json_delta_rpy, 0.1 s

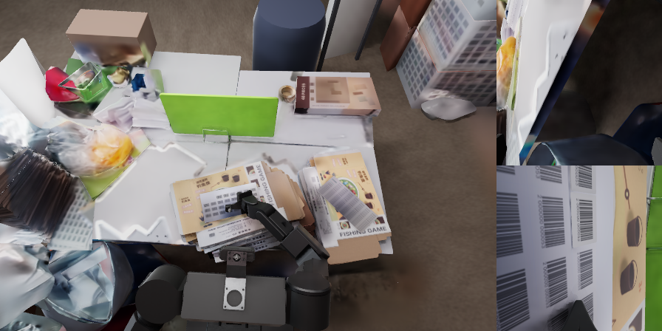R 497 31 117, 64 45 -62, 63 16 76, 0. L 103 361 52, 89 18 -41, -31 -42 -85, 98. Camera -101 -35 1410, 51 2 -86, 5 -100 1

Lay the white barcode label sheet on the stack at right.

{"right": {"position": {"x": -7.5, "y": -4.3, "z": -0.3}, "rotation": {"roll": 0.1, "pitch": 0.0, "yaw": 0.1}}, "left": {"grip": 1.00}}
